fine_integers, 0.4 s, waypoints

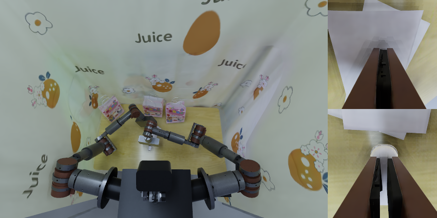R 255 71 41, 0 0 -100, -16 -99 0, 4. L 385 58 24, -28 -46 -84, -11 -86 50, 0. Camera 1 -24 1309, 40 0 -92, 1 -100 1
25463,7148,4093,31301,-2478,-14,436,38522,5778,2375,26001,-2390,-3305,0

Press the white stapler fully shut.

25263,7146,5293,31267,-2523,-37,531,38520,5978,4175,26078,-2319,-3151,3600
